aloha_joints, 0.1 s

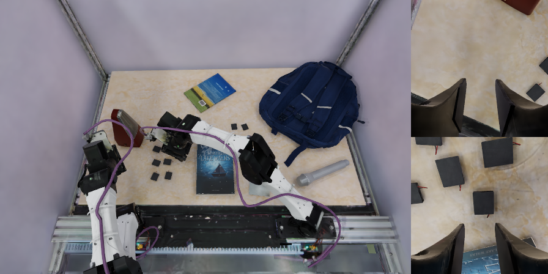R joints 58 143 131 -57 -5 -15, 280 154 40, 8 35 -93, 96 -28 -2, 35. L joints 20 39 35 -42 -3 -3, 193 386 129, 62 29 -73, 42 -91 0, 36. Camera -156 21 970, 49 3 -87, 1 -100 -3
[0.353, 0.678, 0.606, -0.728, -0.051, -0.055, 0.40, 1.011, 2.501, 2.278, -0.988, -0.086, -0.265, 0.39]

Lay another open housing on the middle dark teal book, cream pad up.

[0.353, 0.678, 0.606, -0.728, -0.051, -0.055, 0.41, 0.992, 2.227, 1.945, -0.766, -0.038, -0.151, 0.40]
